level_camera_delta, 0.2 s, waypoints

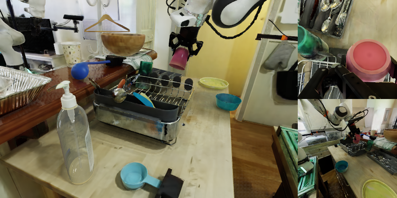R 152 157 773, -8 88 46, 93 23 -28, 62. Camera 396, 2 44 90, 100 -4 0

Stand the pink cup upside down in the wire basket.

R485488480516497489459
